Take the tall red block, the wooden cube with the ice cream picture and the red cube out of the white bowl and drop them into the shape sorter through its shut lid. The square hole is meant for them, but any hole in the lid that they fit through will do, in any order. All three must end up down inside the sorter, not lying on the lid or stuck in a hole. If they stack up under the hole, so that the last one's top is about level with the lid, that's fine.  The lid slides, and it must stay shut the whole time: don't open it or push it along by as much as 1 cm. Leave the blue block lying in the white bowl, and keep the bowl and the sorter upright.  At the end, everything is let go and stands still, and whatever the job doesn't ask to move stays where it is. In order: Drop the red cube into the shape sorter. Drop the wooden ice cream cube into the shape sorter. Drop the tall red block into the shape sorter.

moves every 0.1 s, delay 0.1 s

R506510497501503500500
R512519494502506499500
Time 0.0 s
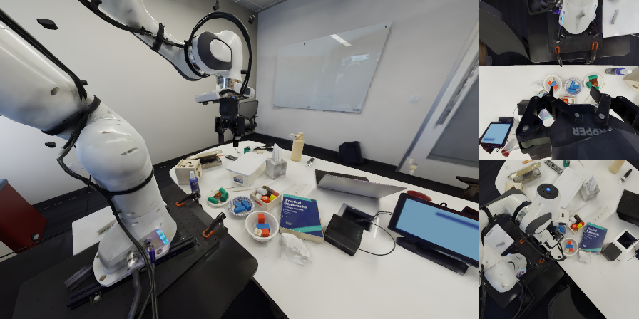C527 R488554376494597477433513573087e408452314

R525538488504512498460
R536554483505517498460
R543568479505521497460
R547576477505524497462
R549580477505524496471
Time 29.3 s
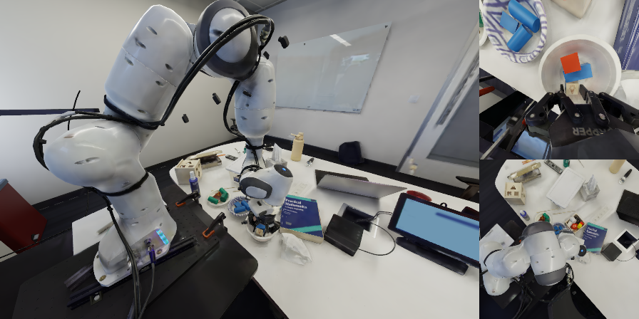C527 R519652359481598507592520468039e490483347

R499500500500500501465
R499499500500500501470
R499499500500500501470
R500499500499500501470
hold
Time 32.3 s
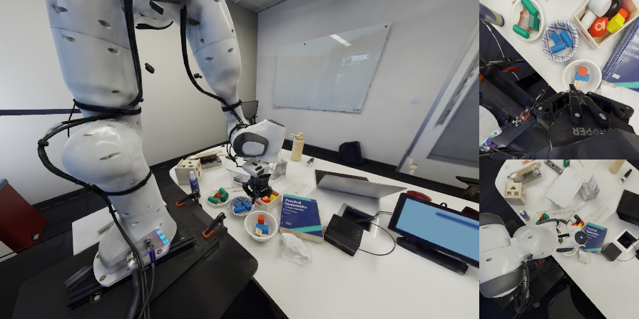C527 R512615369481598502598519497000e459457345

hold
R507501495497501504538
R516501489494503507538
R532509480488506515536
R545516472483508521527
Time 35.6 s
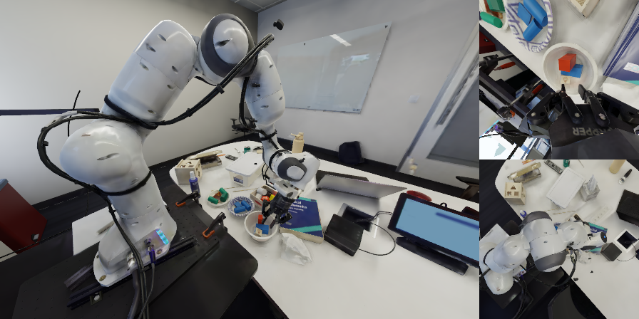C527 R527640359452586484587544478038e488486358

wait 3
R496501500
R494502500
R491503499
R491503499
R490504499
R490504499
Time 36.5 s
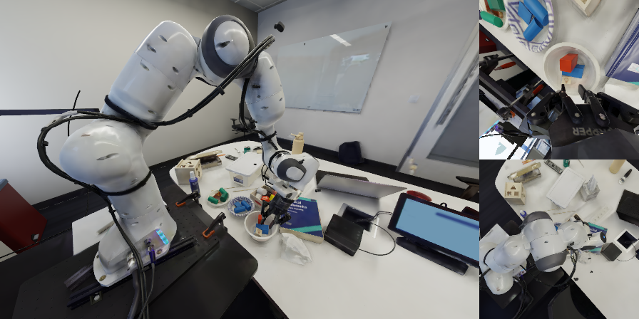C527 R525641359451586484587545478038e489486358

R489505499
R491505499
R492506499
R492507499
R492508500499500498500
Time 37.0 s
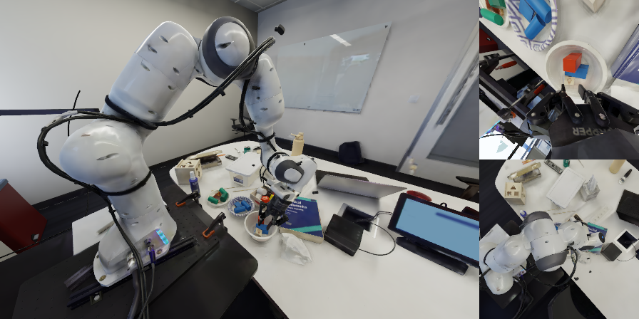C527 R523642359450585483586546479038e489487358

R493507500
R494508500
R494509500
R493509499
R494508499
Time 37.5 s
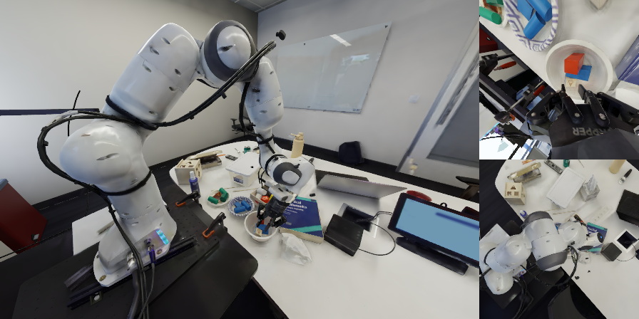C527 R521644359450585483586546478038e489488359

R495508499
R495509500
R495509500
R496508500
R496506500
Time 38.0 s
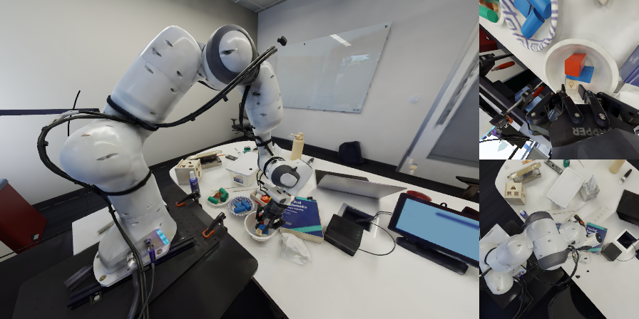C527 R519647358450585483586546478038e490489359

R497504500
R498503501
R498503501
R498503501
R497503501
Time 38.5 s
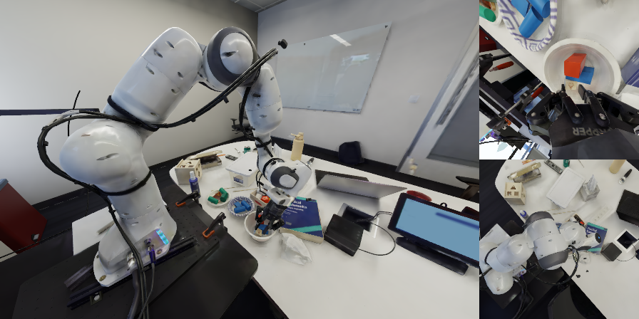C527 R519648358451585483586546478038e490490359

R497502501
R498501500
R499501500
hold
R499501500
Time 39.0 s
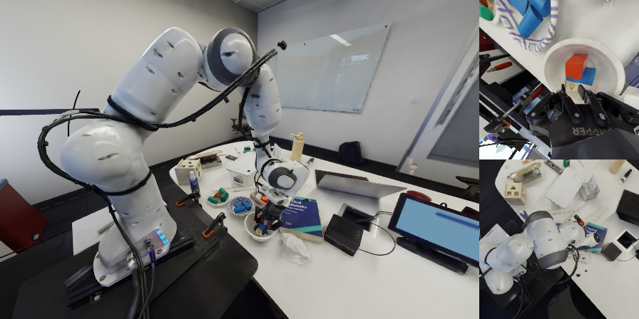C527 R518649358452586482587545479038e490490360

hold
R499502500
hold
R499502500
R499502500
hold
R500502500
R500502500
R499502501
R499502501
R499502501
R499502501
R499502501
hold
R500501499
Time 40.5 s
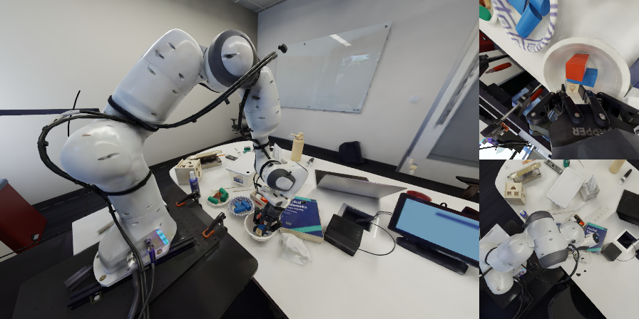C527 R517651358452586483587544478038e490491360

R500501498
R500501498
hold
R500500499500499500462
R500500499500499500462
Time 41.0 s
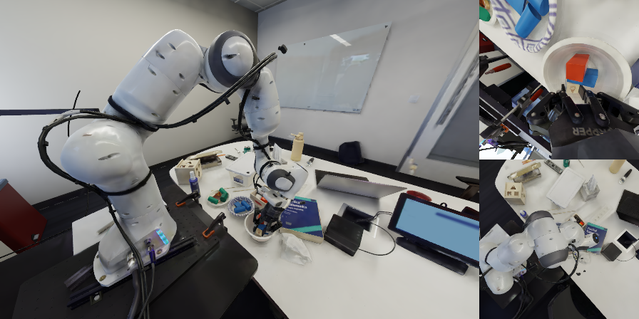C527 R517651358452586483587544477037e490491360

R500500499501500500464
R500500500501500500470
R500500500500500500470
R500500500500500500470
hold
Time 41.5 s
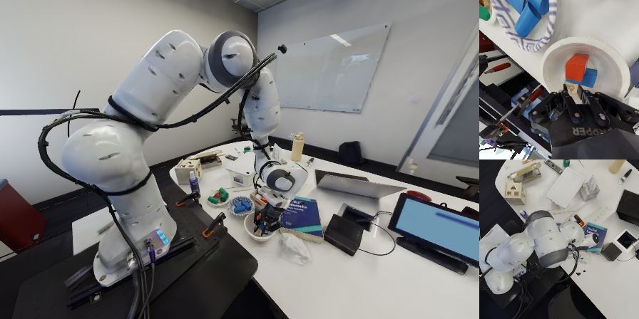C527 R517651358452586483587544478029e490490360

hold
R496492498
R493485497
R493468497
R494452498
R495431501500494499490
R492414504500488498490
R481406513499481497490
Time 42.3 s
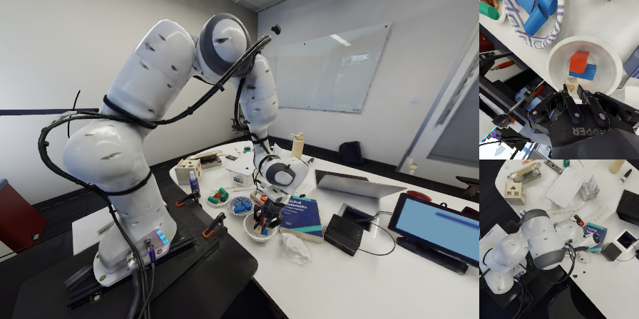C527 R517642357454587482588543480029e485483359

R471404521498476496490
R457414533498474495490
R448425540498473494490
R441441546498474493490
R439452549498474492490
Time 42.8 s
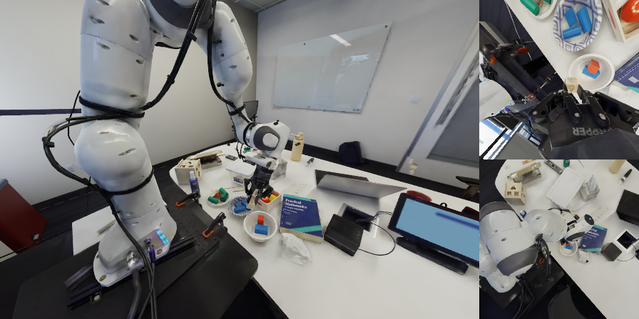C527 R508614370466590471592538508029e463463356

R439463551498474492490
R441470552499474492490
R444477553500475491490
R447483554501475491490
R450488556502475490490
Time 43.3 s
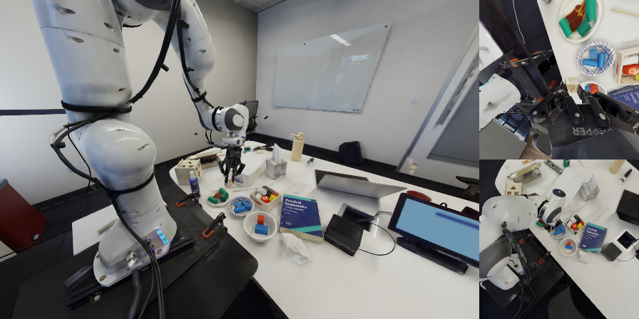C527 R483604393483592464586531540029e445454354

R452491558503474490490
R452493559503474490490
R453494561504474491490
R454494565505475491490
R455496569505475492490
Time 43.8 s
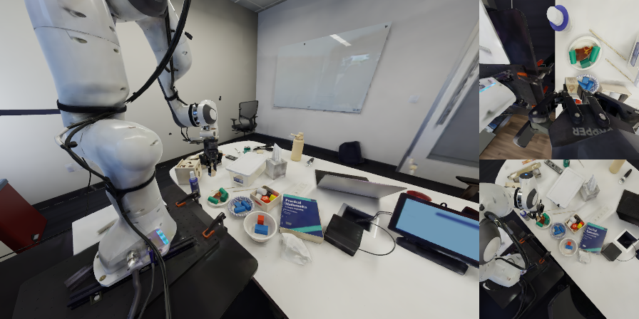C527 R459602415503594467569522569029e436454357

R455498571505475492490
R454501573505475493490
R453503575505475494490
R452504576506475494490
R452506577506476495490
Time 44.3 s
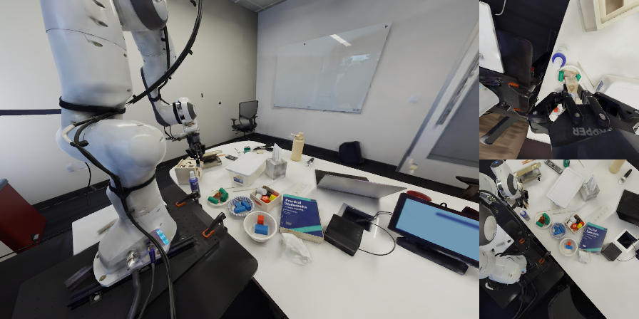C527 R438601438518596478542513590029e431456365

R451507578507476495490
R452510577507476496490
R453513577507476496490
R462522565506483497490
R472529555504488498490
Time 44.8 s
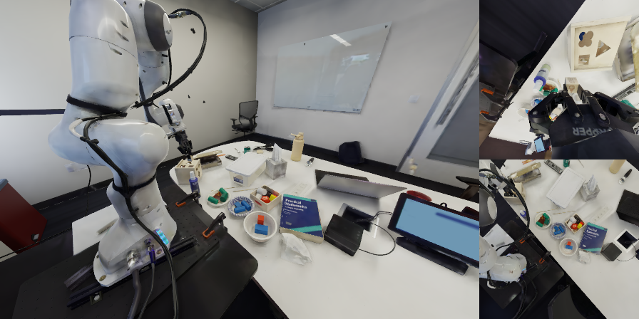C527 R416604461525596493511504599029e426464378

R487532539502494498490
R499532528502498498490
R505524521502500497490
R507515517503501497490
R506507515503501497490
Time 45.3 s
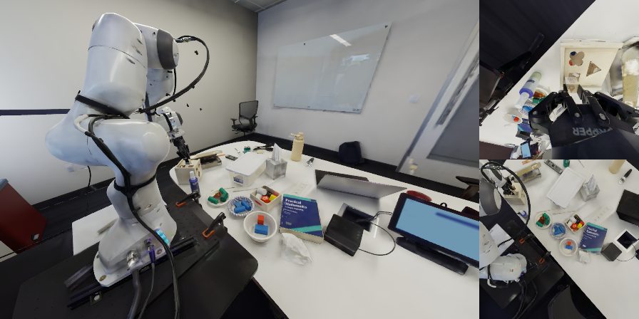C527 R409615469525597495503504600029e424473388

R505502514503501497490
R505500513503501497490
R506500513504501497490
R506500512504501497490
R506500512503502497490
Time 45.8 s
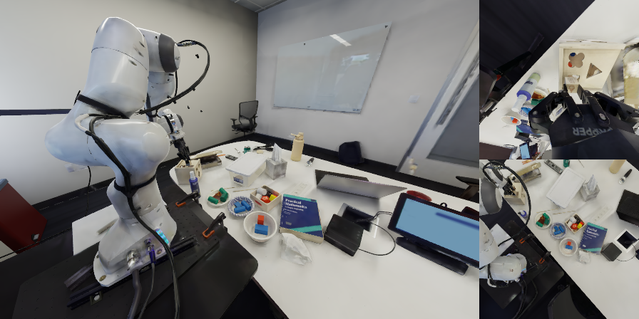C527 R409617469525597496502504600029e424475390

R506500511503502497490
R506499511503502497490
R506499511503501497490
R506498512503501497490
R506498512503501497490
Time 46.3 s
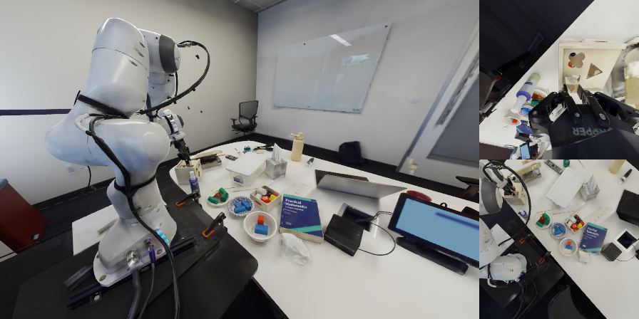C527 R410618470525597496503504600029e424475390

R505498510503501498490
R503499506
R501500503
hold
hold
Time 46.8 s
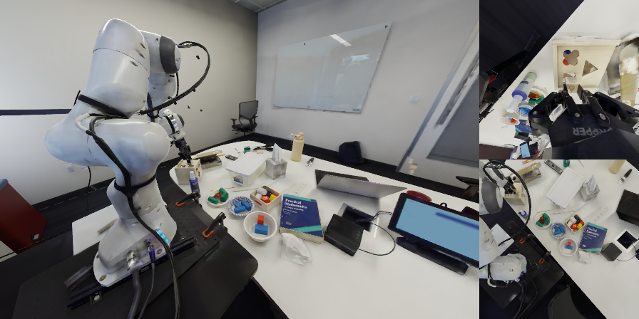C527 R411617472527596498504501600029e424476391

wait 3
R501502499
R501505499500500499490
R501508499
R500507499
R499506500
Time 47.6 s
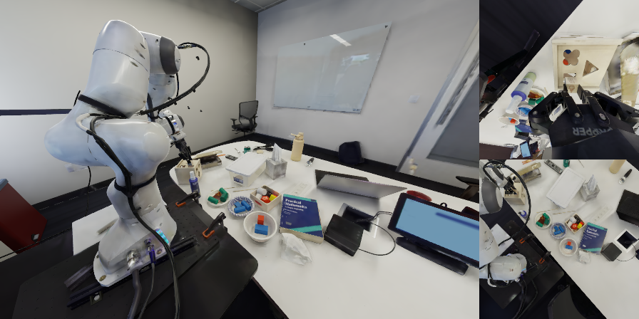C527 R411619472528596498504501600029e424476391

R499504501
R500502501
hold
R500502501
R500502501
R499502501
R499502501
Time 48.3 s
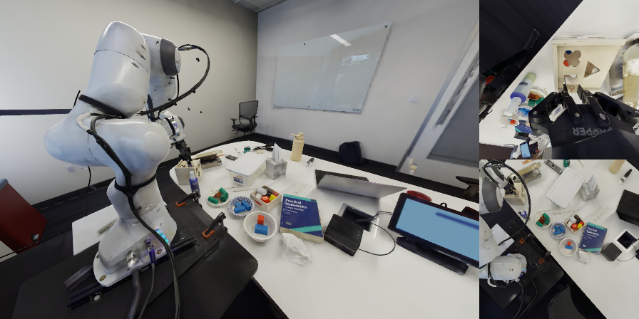C527 R411620472528596498504501600029e424477392

R499502501
R500502500
R500502500
R501502500
hold
